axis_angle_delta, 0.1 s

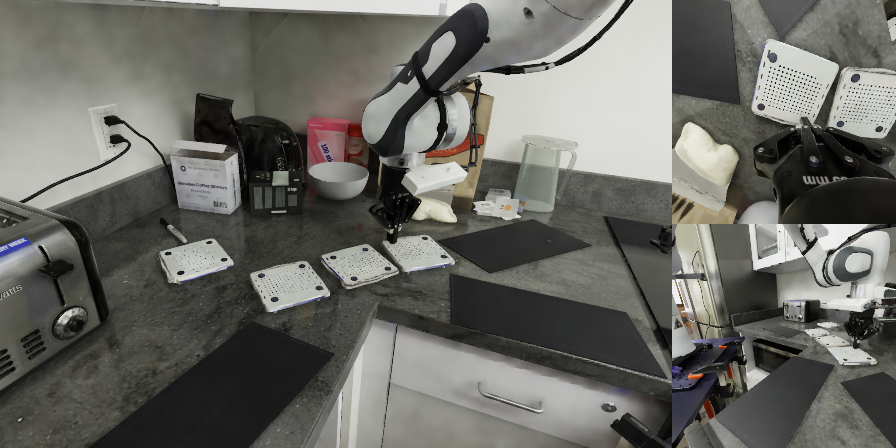R 703 -11 36, 1 0 -100, -28 96 0, 0. Camera 42 357 447, 84 -30 -46, -33 -95 3

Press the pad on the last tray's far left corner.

position: -1.1 -3.2 3.6; rotation: -0.01 0.97 0.25 0.4; gripper: 1.5
